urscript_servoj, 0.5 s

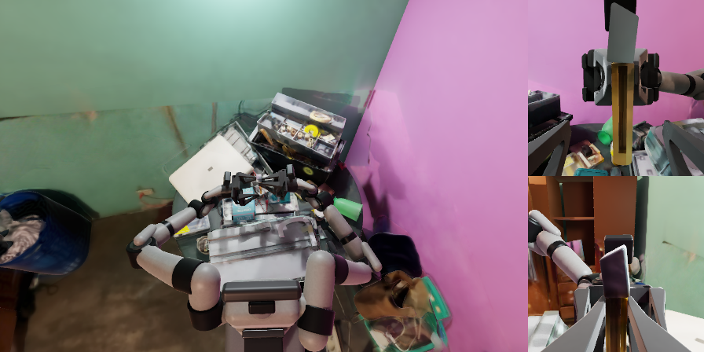R joints -12 46 -14 -124 57 7 -57, 432 -5 311, 0 98 21, 100 0 0, 16. L joints -53 52 -72 -95 77 -35 -59, 436 15 270, 1 -98 20, -100 -1 -1, 74. Camera -128 -7 1247, 53 -1 -85, -3 -100 -1
servoj([-0.2138, 0.8035, -0.2457, -2.1683, 1.0016, 0.1173, -0.9984]) # right
rq_move(210) # right
servoj([-0.9292, 0.9148, -1.2573, -1.6531, 1.3397, -0.6143, -1.0304]) # left
rq_move(46) # left

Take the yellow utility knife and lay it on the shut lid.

rq_move(229) # right
servoj([-0.9339, 0.8970, -1.2612, -1.6623, 1.3307, -0.6110, -1.0125]) # left
rq_move(116) # left
